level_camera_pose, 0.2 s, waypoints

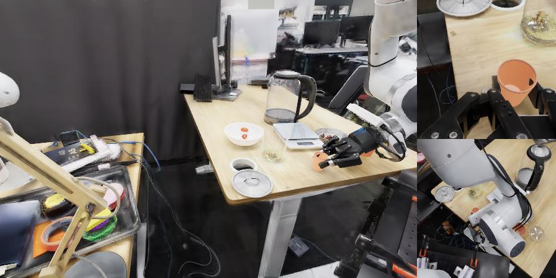R 358 379 538, -82 58 3, 4 0 100, 38. Camera 411, 0 48 88, 100 1 0
R590595384418558503504500600038

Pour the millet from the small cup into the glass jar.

R589594384418558503504500600006
